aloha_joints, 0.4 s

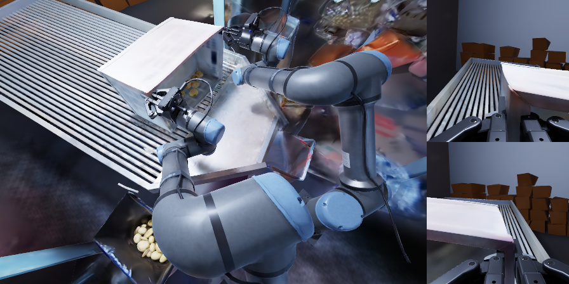R joints -107 -138 -76 32 125 -6, 830 -483 329, 95 31 -2, 31 -95 8, 10. L joints -112 -129 -93 42 129 -9, 723 -11 322, 96 28 -1, 28 -95 14, 11. Camera 227 93 800, 34 -30 -89, -66 -75 0
[-1.959, -2.257, -1.628, 0.739, 2.245, -0.154, 0.12, -1.866, -2.401, -1.318, 0.552, 2.188, -0.109, 0.11]

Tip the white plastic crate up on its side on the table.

[-1.994, -2.298, -1.563, 0.692, 2.335, -0.157, 0.00, -1.881, -2.484, -1.159, 0.482, 2.247, -0.110, 0.00]
